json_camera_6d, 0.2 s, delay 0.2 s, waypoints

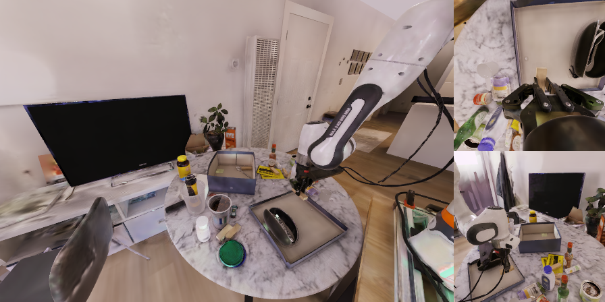R 358 202 686, 5 91 41, -95 18 -26, 25. Camera 582, -2 -89 -45
{"arm": {"position": [0.358, 0.202, 0.686], "rotation": [0.312, 0.378, -0.872, -0.949, 0.176, -0.263], "gripper": 0.025}}

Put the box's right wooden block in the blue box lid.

{"arm": {"position": [0.363, 0.257, 0.714], "rotation": [0.398, 0.376, -0.837, -0.917, 0.200, -0.346], "gripper": 0.001}}
